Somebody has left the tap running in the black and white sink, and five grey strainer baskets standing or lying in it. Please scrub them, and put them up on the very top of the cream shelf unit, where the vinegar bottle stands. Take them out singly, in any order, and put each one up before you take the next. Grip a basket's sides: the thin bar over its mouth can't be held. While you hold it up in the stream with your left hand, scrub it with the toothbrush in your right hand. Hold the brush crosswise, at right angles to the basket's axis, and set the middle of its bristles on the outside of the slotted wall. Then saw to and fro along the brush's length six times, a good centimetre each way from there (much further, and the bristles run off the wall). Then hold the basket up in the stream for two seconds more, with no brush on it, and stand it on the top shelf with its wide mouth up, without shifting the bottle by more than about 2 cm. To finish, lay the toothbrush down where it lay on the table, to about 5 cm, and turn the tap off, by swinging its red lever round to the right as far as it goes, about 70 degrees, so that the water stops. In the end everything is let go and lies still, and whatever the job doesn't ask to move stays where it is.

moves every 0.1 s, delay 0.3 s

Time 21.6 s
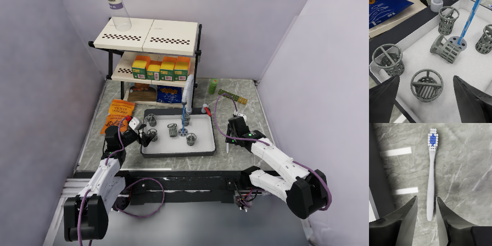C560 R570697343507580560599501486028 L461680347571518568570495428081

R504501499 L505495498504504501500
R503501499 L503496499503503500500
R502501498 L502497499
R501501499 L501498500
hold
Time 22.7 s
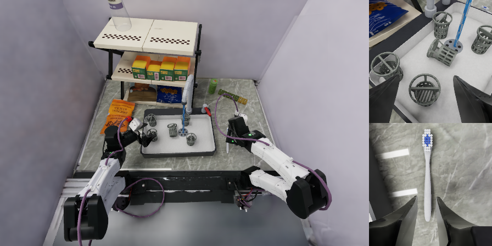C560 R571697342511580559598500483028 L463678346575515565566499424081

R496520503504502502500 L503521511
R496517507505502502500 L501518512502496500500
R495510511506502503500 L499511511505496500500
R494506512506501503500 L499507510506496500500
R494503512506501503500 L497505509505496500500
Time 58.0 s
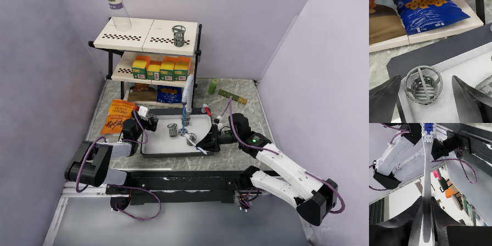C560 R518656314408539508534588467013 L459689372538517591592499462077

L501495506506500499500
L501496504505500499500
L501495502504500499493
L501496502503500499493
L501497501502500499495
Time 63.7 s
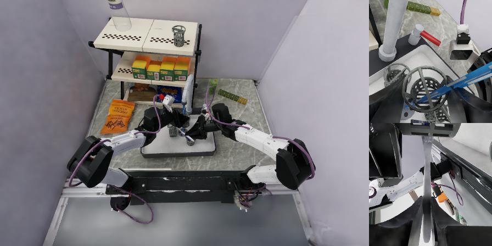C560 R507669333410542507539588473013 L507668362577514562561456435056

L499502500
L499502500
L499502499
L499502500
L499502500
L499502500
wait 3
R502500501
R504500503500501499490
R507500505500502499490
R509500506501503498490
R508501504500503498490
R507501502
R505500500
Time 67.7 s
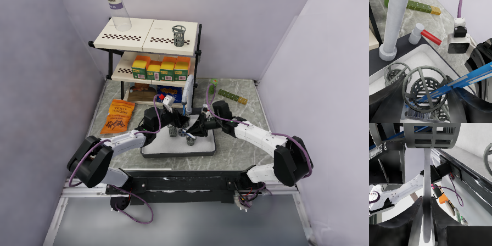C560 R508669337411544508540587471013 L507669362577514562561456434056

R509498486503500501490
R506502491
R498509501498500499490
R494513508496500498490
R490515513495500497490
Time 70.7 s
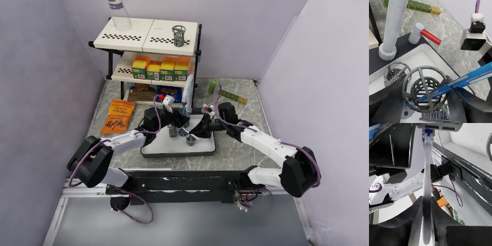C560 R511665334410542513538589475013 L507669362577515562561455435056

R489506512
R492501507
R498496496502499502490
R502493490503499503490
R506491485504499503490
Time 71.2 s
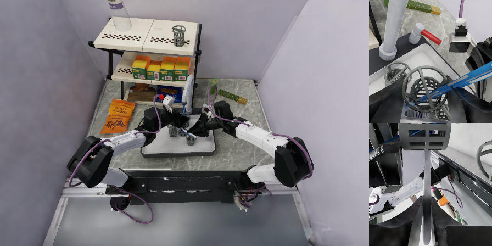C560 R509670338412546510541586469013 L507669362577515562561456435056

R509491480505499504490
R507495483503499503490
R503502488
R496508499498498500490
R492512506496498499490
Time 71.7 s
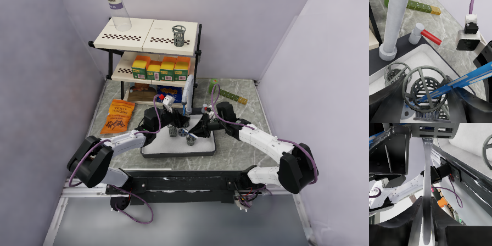C560 R511667335411543513539588473013 L507669362577515562561456435056

R488514511495498498490
R485510515496498499490
R488502511
R491499506
R498496496502499502490
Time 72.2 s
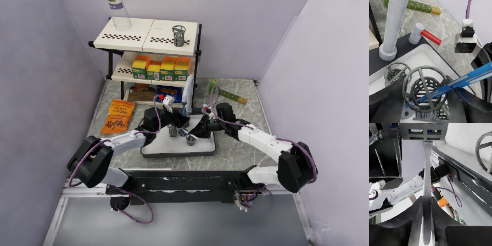C560 R511670336412545511540586470013 L507669362577515562561456435056

R502493490504499503490
R505491485505499503490
R509490480505499504490
R506494483503498503490
R503501488
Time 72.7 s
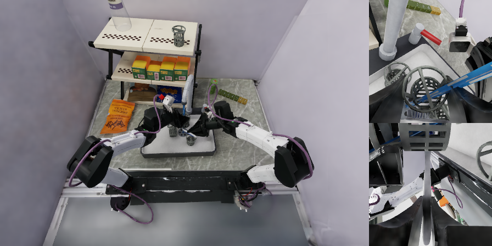C560 R510669337412545511540586470013 L507669362577514562561456435056

R496508498498498500490
R492512504496498499490
R488514510495498498490
R485512514495498498490
R487504511498498500490
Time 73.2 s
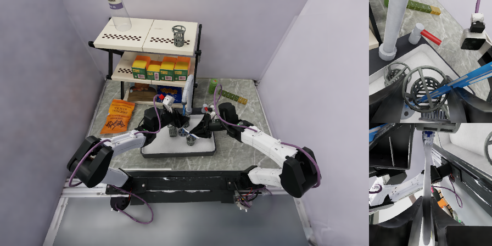C560 R512666335411543514538589474013 L507669362577514562561456435056

R491500505
R498497495502498502490
R502494489503498503490
R506492483504498503490
R509491478505498504490
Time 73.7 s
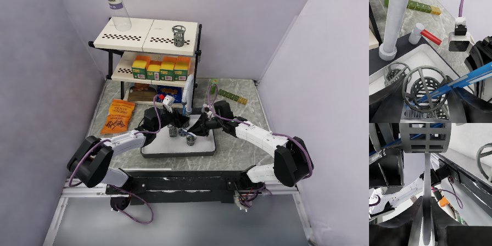C560 R509670338412546511541586469013 L507669362577515562561456435056

R507494482503498503490
R503501487
R496508498498498500490
R492513504496498499490
R492513504496498499490
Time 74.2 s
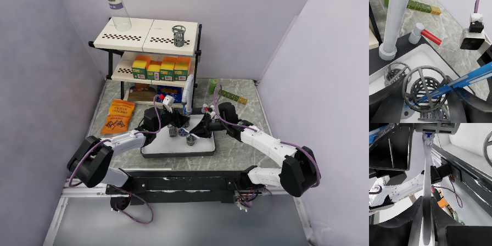C560 R512666335410542514538589474013 L507669362577515562561455435056

R492508502497498500490
R494499500
R494495500502498502490
R494495500502498502490
R494495500502498502490
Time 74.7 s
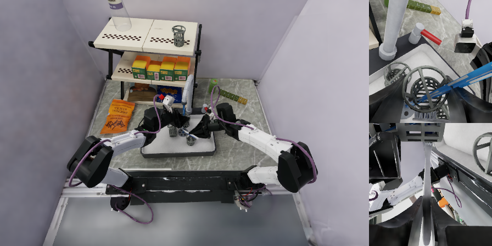C560 R512670336412545512540586470013 L507669362577515562561455435056

R494495499501498502490
R495496500501498502490
R496497500
R497498499
R498499498
R499500497
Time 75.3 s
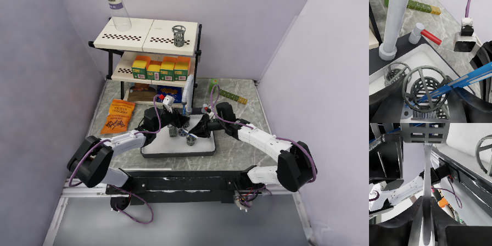C560 R511669337411545513540587471013 L507669362577515562561455435056

R500501497
R500501497
R500501497
R500501497
R501502497
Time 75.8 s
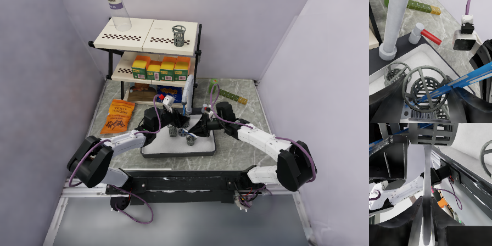C560 R510668337411543513538588473013 L507669362577515562561455435056

R501502498
R501502498
R501502498
R501502499
R501502499
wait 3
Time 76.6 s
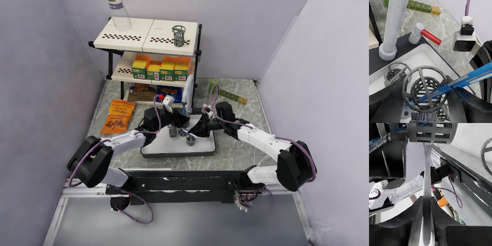C560 R510668336411543512539588472013 L507669362577515562561455435056

hold
R498497491
R495494482
R509483466
R526474455501503500490
R545472463501507499490
R552476474499510497490
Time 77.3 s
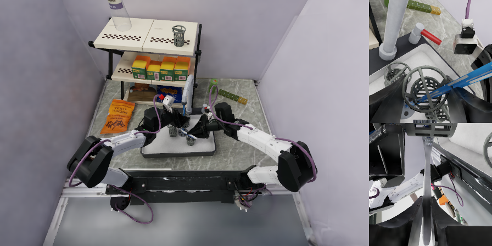C560 R509667333410543510539588472013 L507669362577515562561455435056

R552487489495512495490
R550494494493511494490
R540492493495507496490
R533491492497504498490
R523493490
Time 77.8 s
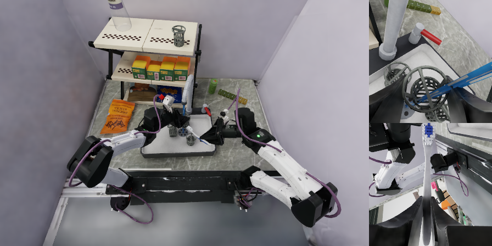C560 R524653322411540520534590472013 L507669362577515562561455435056

R516495491500499499490
R509498492
R505498493
R503499496
R502498498
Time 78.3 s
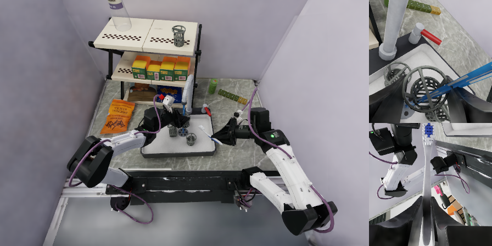C560 R535650322413543525533588465013 L507669362577515562561455435056

R502498500
R502497500
R502498500
R501498500
hold
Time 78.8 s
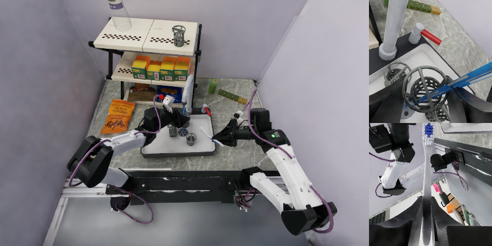C560 R535650321413544524534587465013 L507669362577515562561455435056

hold
hold
hold
hold
hold
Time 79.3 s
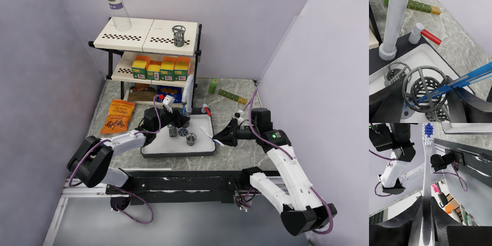C560 R536650320413543524534588467013 L507669362577515562561455435056

L494495502500499500490
L487489504
L469476510501497501490
L453461515503495502490
L442447519504494502490
L441442518505495503490
L441447516503496504490
L442456513500497505490
L442459512499497505490
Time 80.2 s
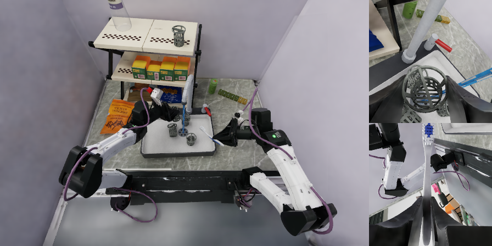C560 R536650320413543524534588467013 L491658368572513569567457439056

L443458512499497505490
L444455512500496505490
L446453513501494505490
L448456517501491506490
L449459520501487506490
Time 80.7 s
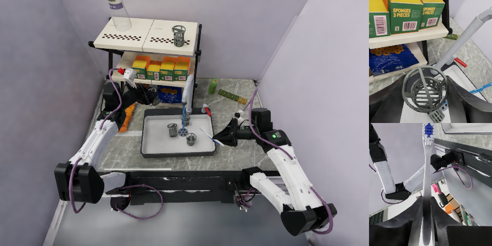C560 R536650320413543524534588467013 L468639377564511576574463444056

L449457523502483507490
L449454525504479508490
L448449529506473510490
L446448531507468511490
L444447533508464511490
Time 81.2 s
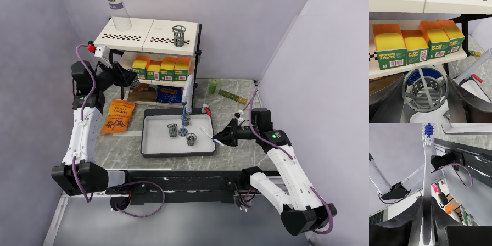C560 R536650320413543524534588467013 L444614385550507587585474454056

L442447533509461512490
L444454537508462511490
L448460539508464510490
L459479543504472507490
L467496544501479505490
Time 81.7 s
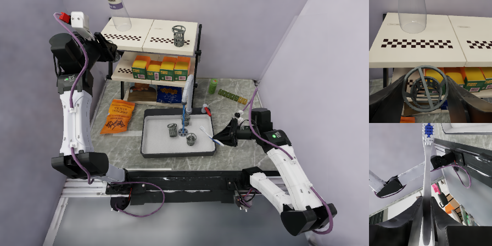C560 R536650320413543524534588467013 L427589397516496599598491483056

L476509543499487502490
L484514540498492501490
L490512534499495501490
L493507529499496501490
L496503519500497500490
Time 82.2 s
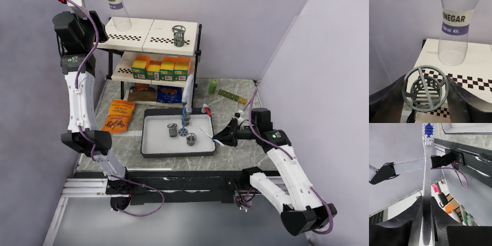C560 R536650320413543524534588467013 L414583415491490599600499509056

L497500512
L499505504
L500505501
L500508500
L500506498
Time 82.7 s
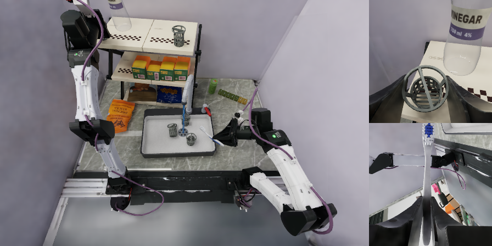C560 R536650320413543524534588467013 L412586425490490599599500511056

L501502495
L501504496
L500504496
L500504497
L500504497498498500514
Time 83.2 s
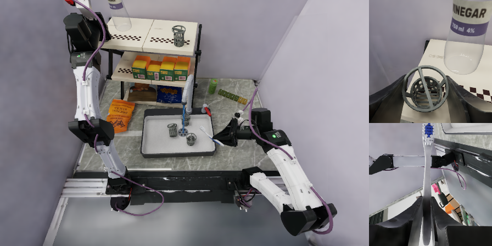C560 R536650320413543524534588467013 L412589426489489599599500511056

L500504497498498500505
L500504497498498500500
L501502496
L501499495
L501495495
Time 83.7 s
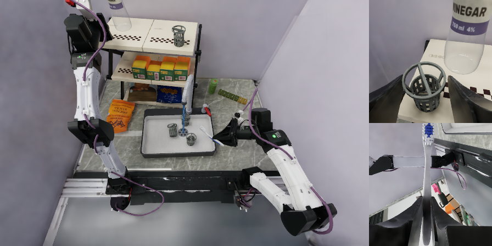C560 R536650320413543524534588467013 L412590426489489599599500511063

L501493495
L501492495501499500508
L501493496501500500508
L501495498501500500507
L500496499
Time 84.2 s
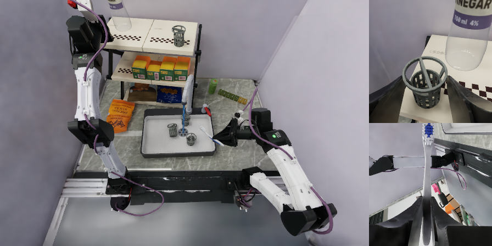C560 R536650320413543524534588467013 L412591426488492599599500512062

L500496500
L500496500
L500496500
L500497500
hold
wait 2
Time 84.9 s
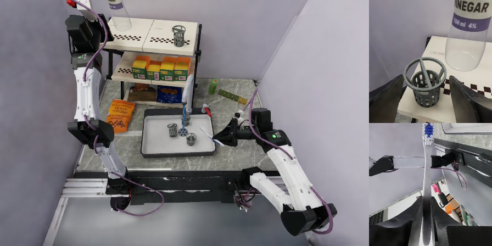C560 R536650320413543524534588467013 L412590425487491599599500513069

L500500497
L501500494
L502499482
L504499471
L508500460500502500500
L512497454502504500500
L527510453500515501500
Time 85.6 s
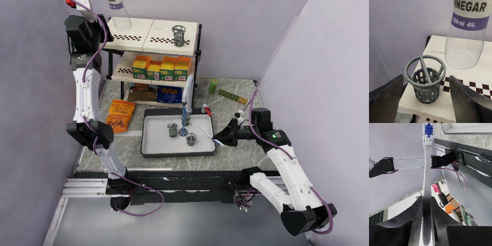C560 R536650320413543524534588467013 L412590424487491599599500513069

L542525455498526502500
L554540459495534503507
L559548462493537503507
L562552465494536503506
L563554465494533503500
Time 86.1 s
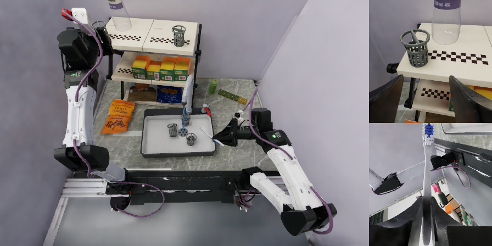C560 R536650320413543524534588467013 L421592401500493600600501500070

L563556466495529502500
L565555466496526502500
L563555468498523502500
L559556469498519502500
L557557471499516502500
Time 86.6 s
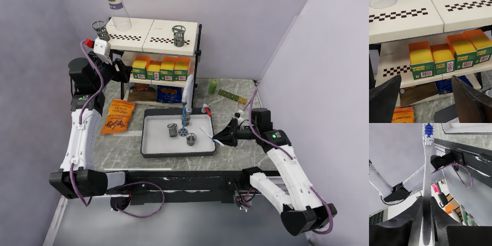C560 R536650320413543524534588467013 L442610385536502593593501464076

L555558472499513501500
L553558474499511501500
L550557476499508501500
L548556477499507501500
L548556477499506501500
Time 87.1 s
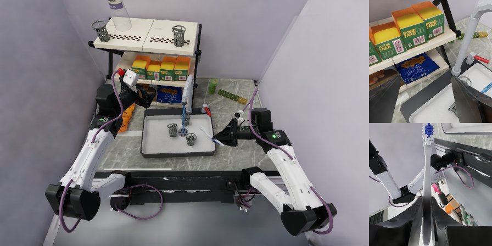C560 R536650320413543524534588467013 L467630369559506580580501440076

L547556477499506501500
L547555476500506500500
L548556477500506500500
L549559478499506500500
L546555479499505499500
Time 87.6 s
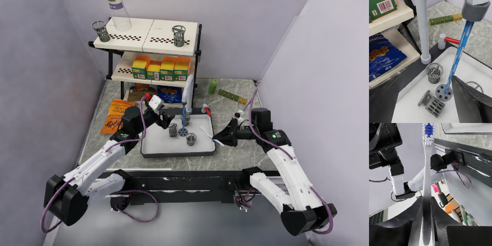C560 R536650320413543524534588467013 L489651355572510569569501428076

L542549480499504498500
L534538483500502497500
L528530486500502496500
L518520491500500496500
L511516495499499496500
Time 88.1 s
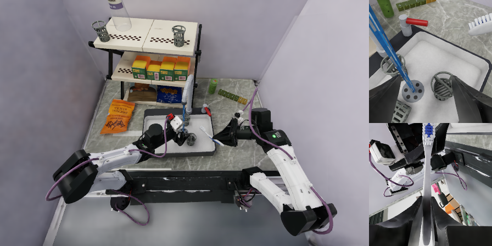C560 R536650320413543524534588467013 L509673343580515558559502419076

L504512497499499497500
L500512498
L497514498
L497515498497499501500
L496518497496499502500
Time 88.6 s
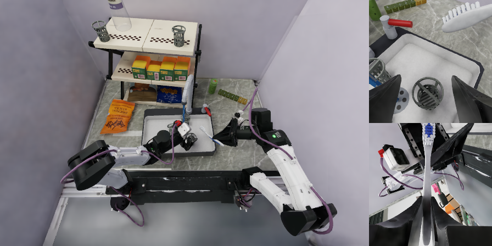C560 R536650320413543524534588467013 L517676340582511557557502418076

L497516498496499502500
L498510498
L500503499
hold
hold
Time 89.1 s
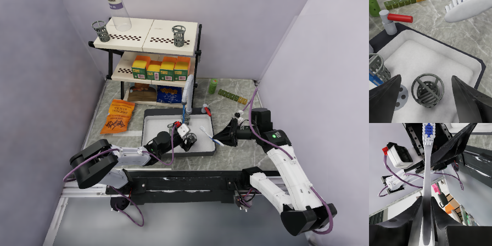C560 R536650320413543524534588467013 L516680340581513557558501418076

hold
hold
L503506502
L506512504
L509522507
L511527509
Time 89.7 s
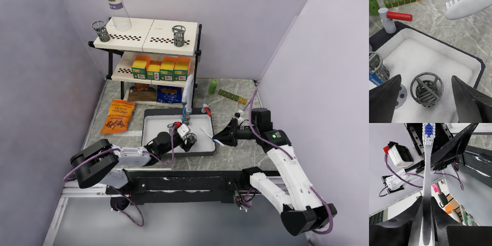C560 R536650320413543524534588467013 L516680340581513557558500418076

L509521507502500498500
L506513505503500496500
L504500504504500495500
L503495503504500495500
L502493502503500496494
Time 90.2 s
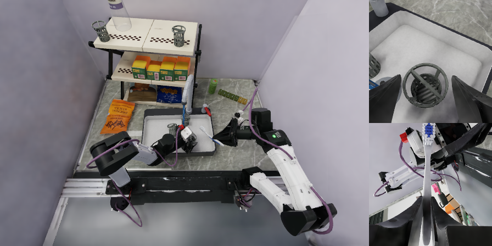C560 R536650320413543524534588467013 L519693342580518557558500418076

L501494501502500497494
L501497501502500498495
hold
hold
hold
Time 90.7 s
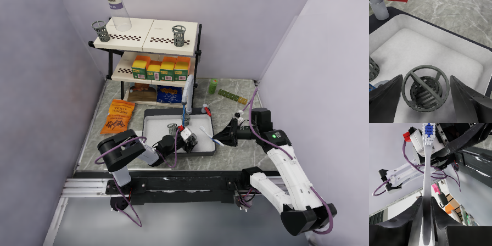C560 R536650320413543524534588467013 L519693342581513557558500419071

L500498500500501500460
L500499500500501501460
L499500500500500501460
L499500500500500501460
L499500500500500501460
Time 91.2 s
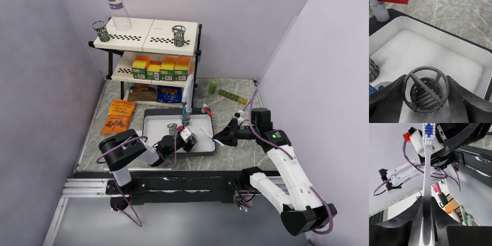C560 R536650320413543524534588467013 L520693342581512558558500419058

L499500500500500501460
hold
hold
hold
hold
hold
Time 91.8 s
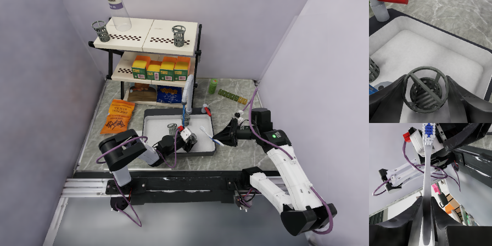C560 R536650320413543524534588467013 L520693342581512558558500419057

hold
hold
L500496501
L500493501
L497475503498500498490
